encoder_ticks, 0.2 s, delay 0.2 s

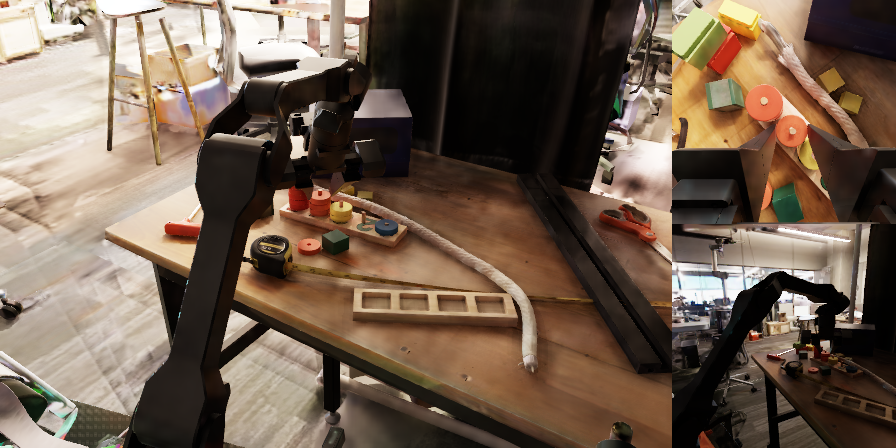R joints 7 129 119 -59 -16 -34, 511 112 51, 32 31 -90, 70 -71 0, 33. Camera -299 -334 519, 77 40 -50, 46 -89 0
2131,3513,3399,1381,1869,1659,33

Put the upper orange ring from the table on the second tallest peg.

2131,3512,3395,1382,1869,1659,48
